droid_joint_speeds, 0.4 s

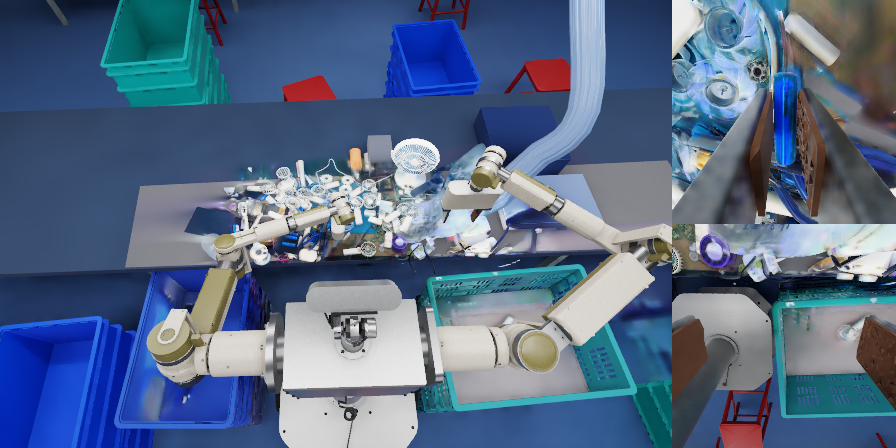R joints 17 36 -109 -74 -100 -124, 424 -363 334, -2 1 -100, 1 -100 -1, 84. L joints 19 95 -63 -64 80 21, 538 21 59, 14 0 -99, -99 0 -14, 12. Camera -131 25 1338, 47 0 -88, -2 -100 -1

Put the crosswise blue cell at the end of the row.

[0.00, 0.00, 0.00, 0.00, 0.00, 0.00, 0.00, 0.00, -0.20, -0.19, -0.05, -0.01, 0.11, 0.90]
